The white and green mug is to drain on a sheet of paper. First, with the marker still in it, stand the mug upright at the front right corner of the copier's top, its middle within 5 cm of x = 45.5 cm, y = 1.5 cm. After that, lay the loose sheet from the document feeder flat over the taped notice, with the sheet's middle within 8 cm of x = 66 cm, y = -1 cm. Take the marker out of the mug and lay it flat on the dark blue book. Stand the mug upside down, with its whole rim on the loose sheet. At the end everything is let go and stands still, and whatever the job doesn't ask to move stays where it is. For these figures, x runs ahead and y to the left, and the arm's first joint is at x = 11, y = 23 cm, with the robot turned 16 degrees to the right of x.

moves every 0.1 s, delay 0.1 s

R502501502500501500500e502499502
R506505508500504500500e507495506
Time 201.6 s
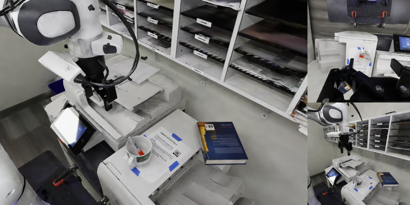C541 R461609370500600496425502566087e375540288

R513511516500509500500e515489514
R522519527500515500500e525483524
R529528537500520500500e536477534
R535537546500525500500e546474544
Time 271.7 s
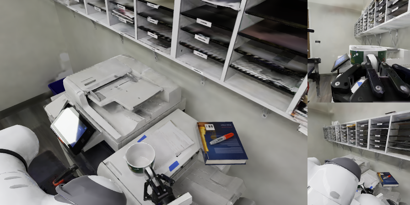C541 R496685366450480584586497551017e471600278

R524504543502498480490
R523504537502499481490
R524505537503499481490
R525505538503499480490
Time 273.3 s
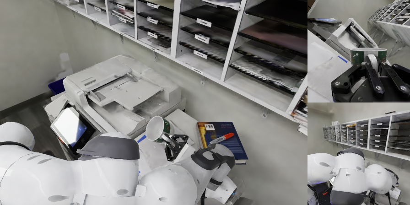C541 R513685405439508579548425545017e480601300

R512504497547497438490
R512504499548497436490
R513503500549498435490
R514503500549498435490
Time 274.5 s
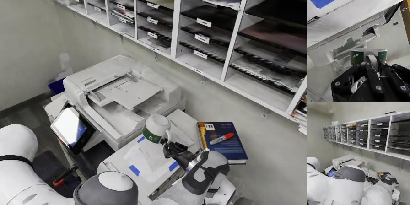C541 R512692404438511578425462446017e477616289

R516542503510500473490
R515543503509499473490
R515543502509499473490
R514539500507500479490e503513514
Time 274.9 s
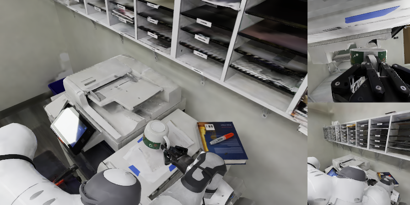C541 R512702404439517577421484441017e478619292

R513535500505501486490e504512516
R513529500504502491490
R515521502503502493490
R515515502503502495490
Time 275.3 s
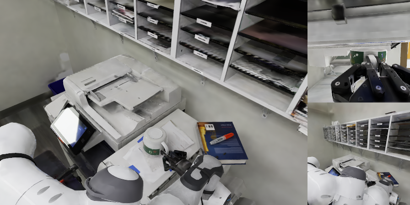C541 R512711404440521577421495439017e479621296

R514512502503503496490e504503514
R513509501503503496490e504500513
R511508500503502496490
R510504498502500495528
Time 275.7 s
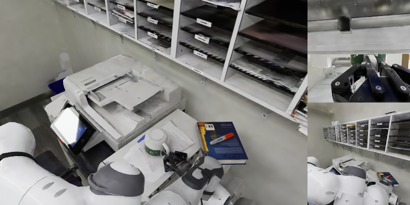C541 R513713405441520578419496441017e480622298

R510501497501500495528
R509500496501500496528
R509504495500500495519e504491510
R509499492500500496510e503487508
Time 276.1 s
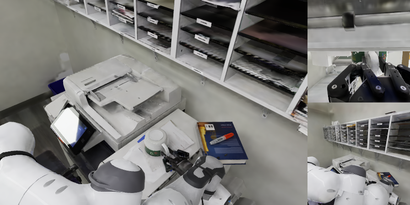C541 R515712405442520579419497441039e480621299

R509493489499499497500
R510482485498499497500
R511473482496499497500
R512464477493500495500
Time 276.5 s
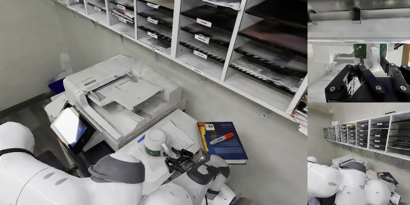C541 R518708403442521579419500441045e481616300

R510457474491500495500
R509452472488500495500
R508449471487501494500
R507449473486501494500
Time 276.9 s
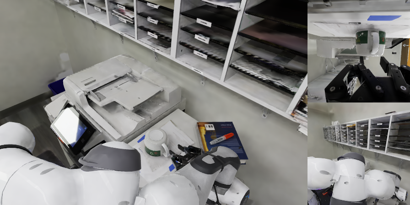C541 R525696397443530577420503440045e480603298

R506450473486502494500
R501468481489502496500
R496486487492502498500
R493500494495502500500
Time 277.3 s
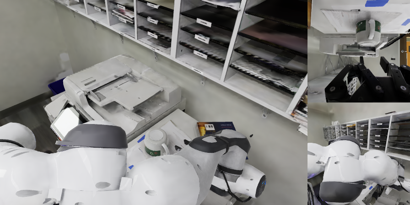C541 R529680390445541573421502439045e476587296

R494508498497503501500
R496510499498503501500
R498509498498504501500
R500506498498503501500
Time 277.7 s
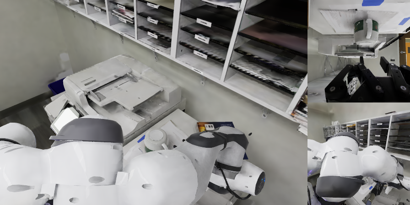C541 R527680390446543572420501439045e475584296

R501503499
hold
hold
hold
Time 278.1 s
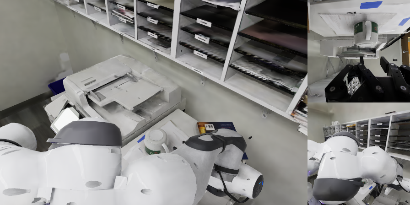C541 R527681389447544573419499441045e475584295

hold
hold
hold
hold
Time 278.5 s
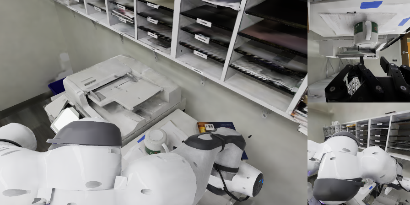C541 R527681389447544572419499441045e475584295

hold
hold
R502499500
hold
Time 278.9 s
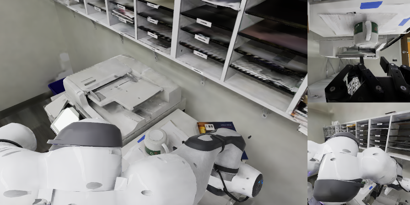C541 R527681389447544573419499441045e475584294

hold
hold
hold
hold
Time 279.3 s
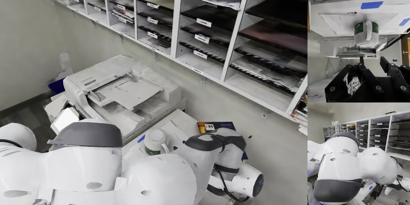C541 R527681389447544573419500441045e475585294

hold
hold
hold
hold
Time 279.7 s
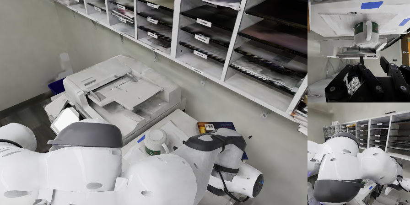C541 R527681389447544573419500441045e475585294

hold
hold
hold
hold
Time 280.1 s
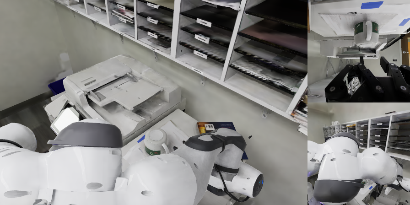C541 R527681389447544573419500441045e475585294

hold
hold
hold
hold
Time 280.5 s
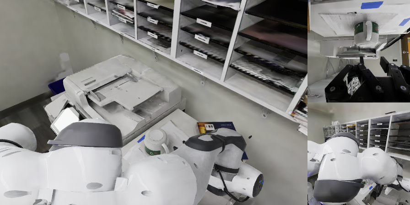C541 R527681389447544573419500441045e475585294

done
